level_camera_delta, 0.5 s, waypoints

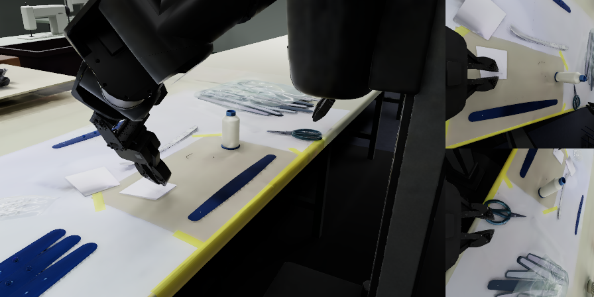R 306 411 1242, -49 87 8, 16 0 99, 26. L -145 432 828, 25 85 46, 88 0 -48, 12. Camera 461, 0 39 92, 100 0 0

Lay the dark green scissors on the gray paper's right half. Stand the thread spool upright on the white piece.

R500500500500500500499 L604444652516487493566
